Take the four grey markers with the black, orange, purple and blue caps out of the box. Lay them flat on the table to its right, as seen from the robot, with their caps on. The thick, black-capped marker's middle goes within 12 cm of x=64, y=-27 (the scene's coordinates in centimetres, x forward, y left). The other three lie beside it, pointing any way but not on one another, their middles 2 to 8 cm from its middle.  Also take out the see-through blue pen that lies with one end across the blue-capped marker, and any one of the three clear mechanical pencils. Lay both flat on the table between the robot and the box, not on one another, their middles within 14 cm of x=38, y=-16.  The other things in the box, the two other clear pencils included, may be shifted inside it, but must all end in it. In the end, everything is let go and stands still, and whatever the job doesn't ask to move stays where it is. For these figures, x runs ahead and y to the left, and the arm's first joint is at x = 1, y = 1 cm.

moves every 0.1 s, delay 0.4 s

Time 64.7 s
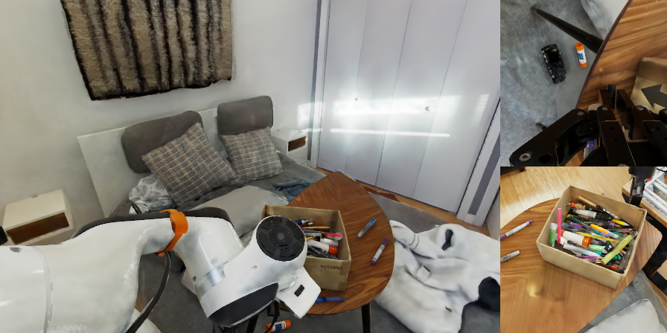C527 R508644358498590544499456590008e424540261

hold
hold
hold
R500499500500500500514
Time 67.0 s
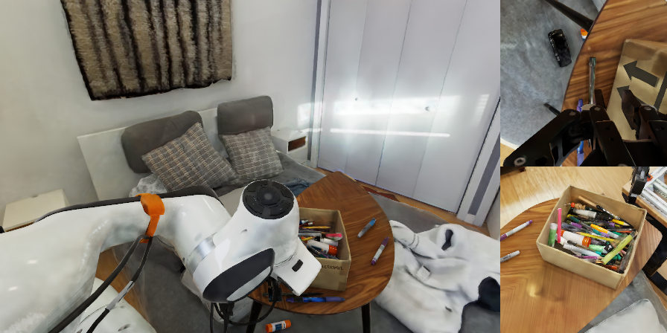C527 R511628356507592537500463593019e415544260

R523502535487503498500
R524511534488503497500
R526517535489504496500
R526521536489504496500
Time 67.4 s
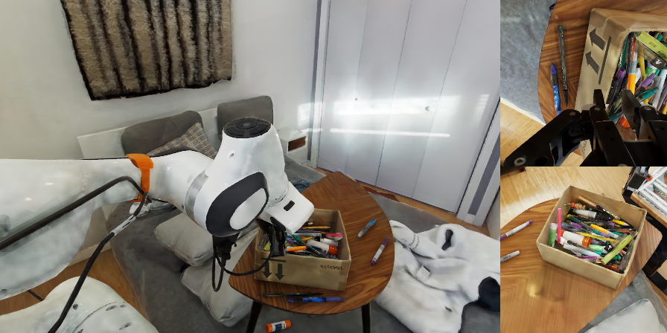C527 R517614366519595526503473596019e417538267

R521519531491503497500
R518523522492502498500
R515524514494501499500
R513523509496501499500
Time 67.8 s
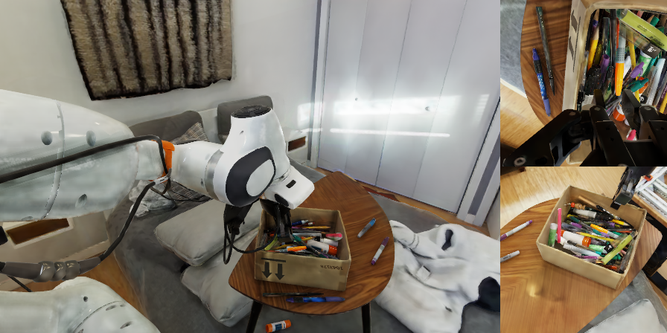C527 R522616375524596515506484598019e426529280

R511521506497501499500
R510518504
R508515503
R507513503
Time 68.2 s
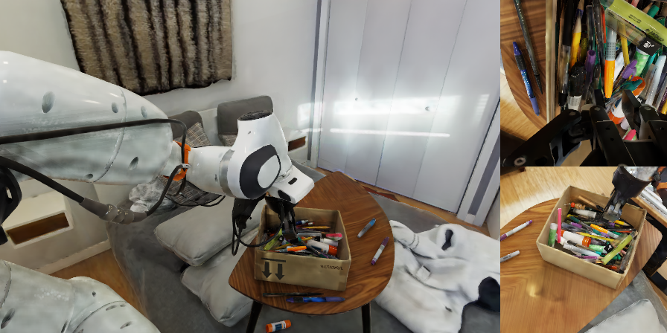C527 R526621381527596508507490599019e432524291

R506512503498500499500
R506512503
R506513503
R505511502
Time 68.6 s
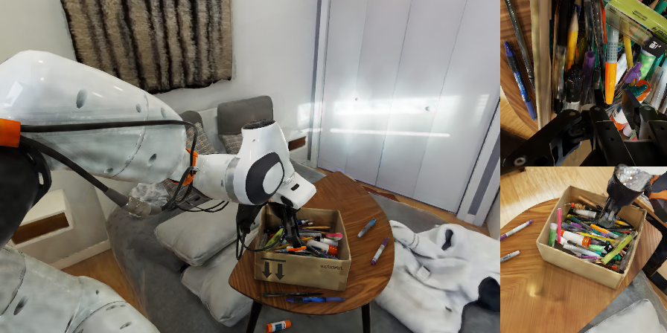C527 R529626382527596506508491599019e435523296

R504508502
R503506501
R502504501
R502503501
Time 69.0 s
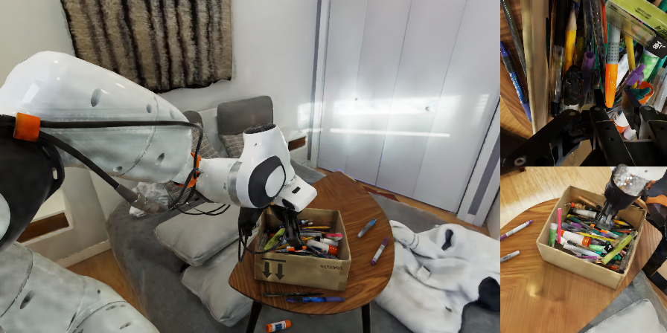C527 R530629382528596505508492599019e437522298

R502503501
R501503501
R501503501
R501501501
hold
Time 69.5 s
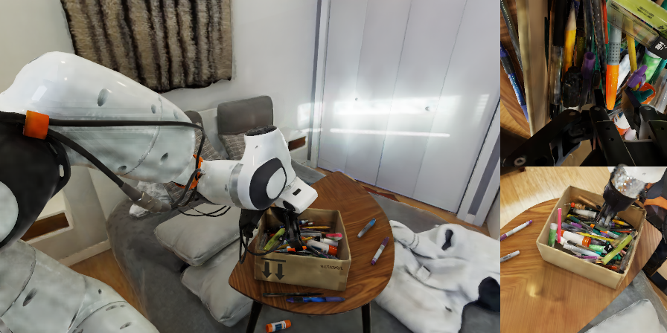C527 R530630382528596505508492599019e437522299

hold
hold
hold
hold
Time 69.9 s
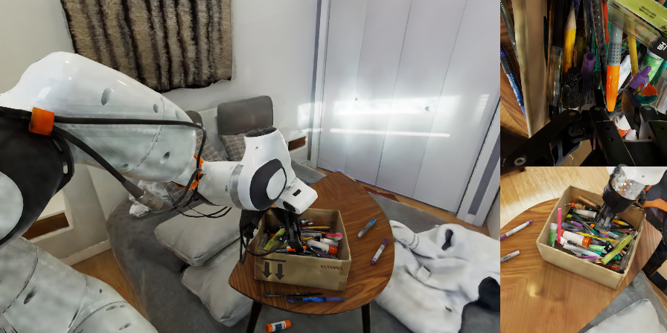C527 R531631382528596504508493599019e437522300

hold
hold
R500505500
R502510499
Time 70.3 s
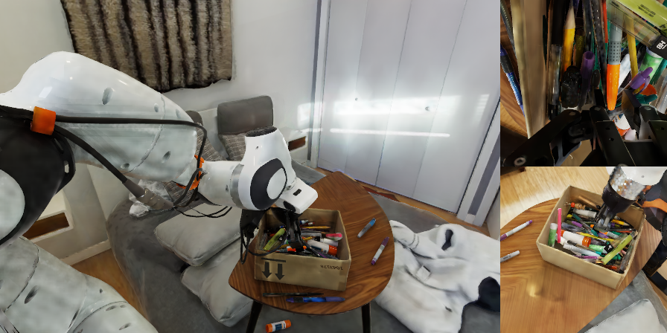C527 R531631383528596504508493599019e437522300

R503514499
R504518499
R503518498
R501518497
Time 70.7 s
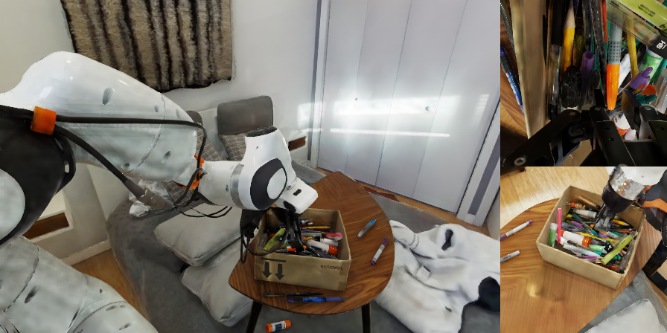C527 R531631383528596504508493599019e438522301

R500514496
R500513495
R500513495499501500481
R500513495499501500481
